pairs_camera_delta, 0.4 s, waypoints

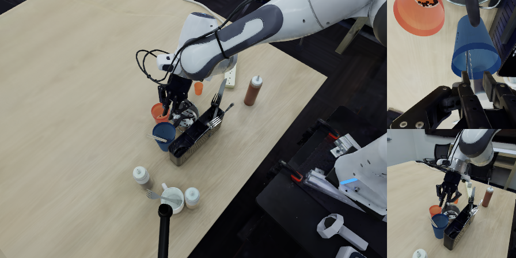R -88 -50 861, -34 75 57, 78 56 -27, 23. Camera 921, 0 -45 -89

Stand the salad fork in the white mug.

position x=+100 y=-62 z=-11 rotation rx=+18.1 ry=+14.3 rz=-19.1 grip=+1
